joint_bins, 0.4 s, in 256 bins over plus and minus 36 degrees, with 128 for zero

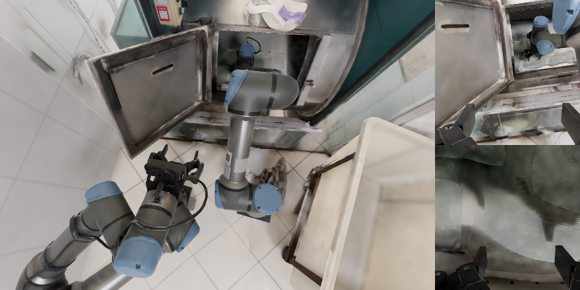R joints 98 -42 85 -149 -89 -3, 780 -149 624, 27 -1 -96, -5 -100 0, 71. L joints -129 -18 -134 -67 128 -23, 126 97 1098, 86 -11 -50, -17 -98 -7, 87. Camera -45 -9 1643, 33 0 -95, 2 -100 1

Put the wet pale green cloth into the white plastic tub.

128 133 126 124 129 128 116 128 128 128 128 128 128 255
